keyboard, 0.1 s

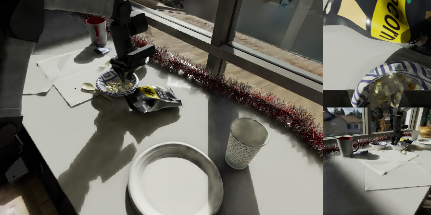R -119 448 648, 20 97 -16, -68 2 -73, 23. Camera 476, 2 67 74, 100 -3 0

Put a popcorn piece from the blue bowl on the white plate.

> x1
